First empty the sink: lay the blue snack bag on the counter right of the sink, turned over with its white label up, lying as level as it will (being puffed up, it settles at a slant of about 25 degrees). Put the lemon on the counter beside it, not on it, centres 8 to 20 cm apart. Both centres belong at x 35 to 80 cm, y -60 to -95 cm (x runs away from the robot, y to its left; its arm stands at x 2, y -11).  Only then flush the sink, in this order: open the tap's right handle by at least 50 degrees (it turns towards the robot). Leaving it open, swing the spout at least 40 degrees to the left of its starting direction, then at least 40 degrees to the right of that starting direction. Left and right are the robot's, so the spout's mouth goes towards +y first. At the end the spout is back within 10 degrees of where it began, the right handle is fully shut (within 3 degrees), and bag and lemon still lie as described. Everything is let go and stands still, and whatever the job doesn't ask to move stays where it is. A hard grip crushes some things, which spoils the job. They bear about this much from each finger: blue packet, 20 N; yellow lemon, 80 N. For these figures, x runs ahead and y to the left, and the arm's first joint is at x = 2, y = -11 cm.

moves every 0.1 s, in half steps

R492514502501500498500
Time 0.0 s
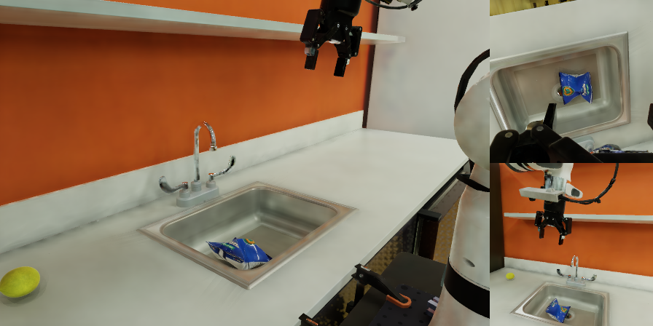C516 R539512436483598494425483436088e606439333

R486530504503500495500
R467570512508498489500
R448604517511496483500
R430644521517496477500
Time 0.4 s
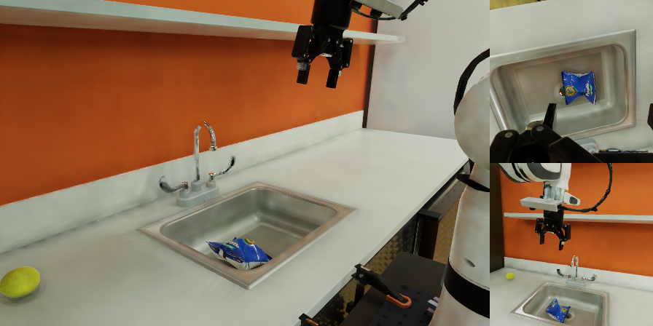C516 R536518438485599497425486435088e604438335

R419670525520496472500
R413682526520496470500
R412684528520496467500
R415678532519498469500
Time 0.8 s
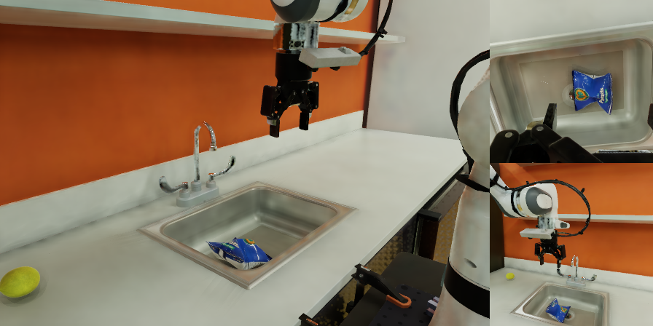C516 R522546441500600507427505432088e588434348

R416672535520498472500
R418666535519498474500
R418658538518498475500
R415652541519498476500
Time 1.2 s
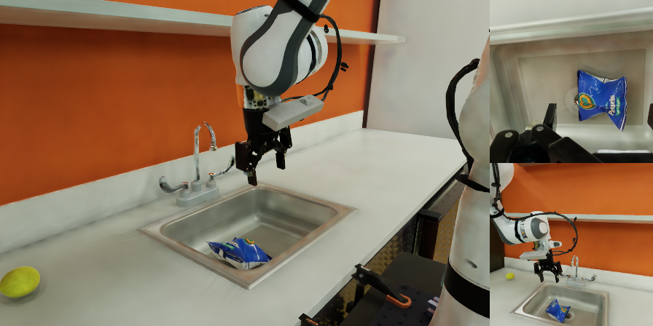C516 R512571444514598517430521432088e568436364

R414650543519498476500
R412650542518498478500
R412650542518498478500
R417640542519498481500
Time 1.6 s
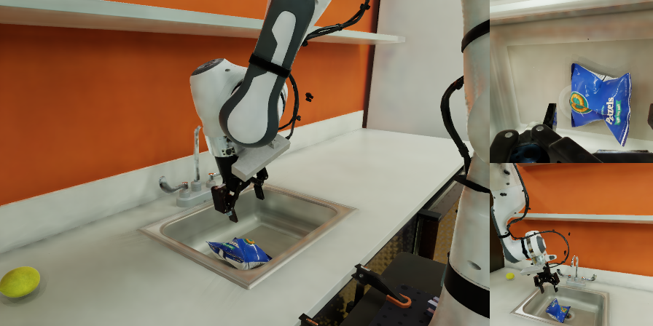C516 R501592446524594525435534432088e548445378

R423630543519498481500
R440600541516500486500
R455572537515500490500
R473536533511500492500
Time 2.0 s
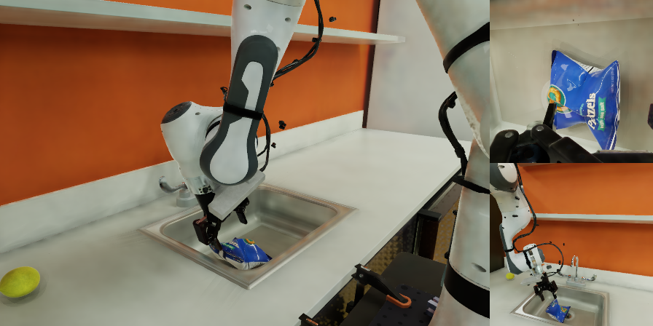C516 R493608448530591529438542433088e533457384

R487510529509500496500
R494494524508502498500
R500488518508502498500
R500488513506502497500
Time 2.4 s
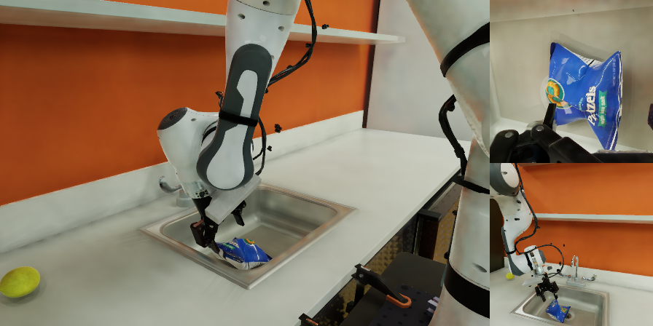C516 R492610451530590531439543434088e531460385

R502490510506502497500
R501492507
R502494505
hold
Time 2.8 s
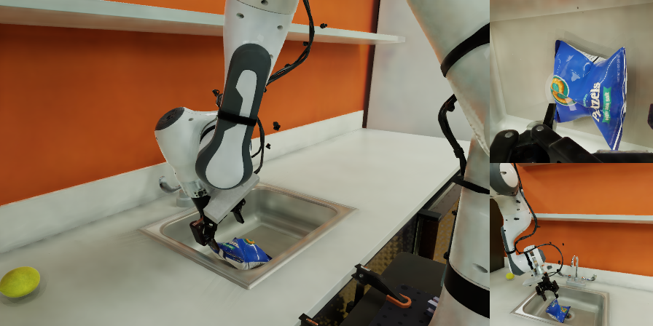C516 R492609452531589533439545435088e530460384

hold
hold
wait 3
R499510502501500498500
R499518506502502496500
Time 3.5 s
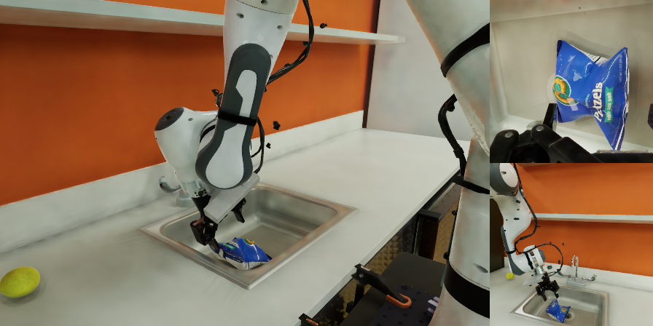C516 R492609452532589533439546436088e530460385

R502540517505502496500
R506562528506504494500
R512576536506502494500
R516582538
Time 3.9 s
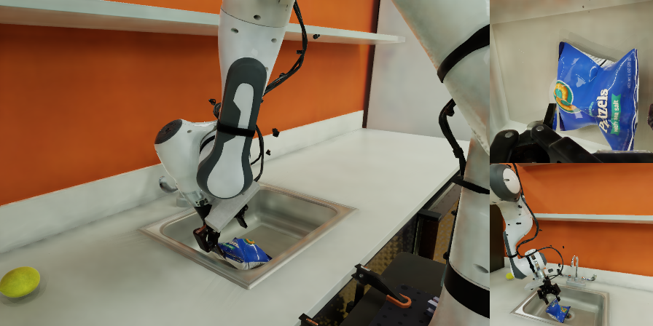C516 R494615455536587535439550438088e527465386

R518564539
R518544539
R517514536
R516490534499500506500
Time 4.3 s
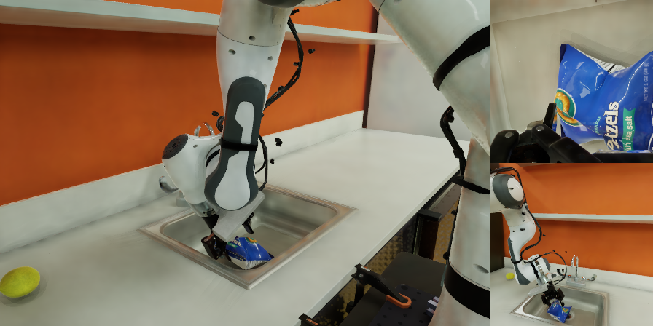C516 R498620460538585536440552439088e524470389

R514476528496498507500
R514470521495498509500
R511480513493492501500
R510492503491488495500
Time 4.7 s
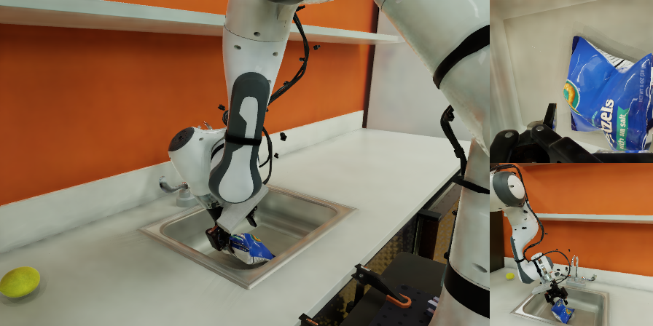C516 R500618465537586536439552440088e525469390

R510514494490484485500
R514530491491482479500
R510534494492484482500
R504536497493488487500
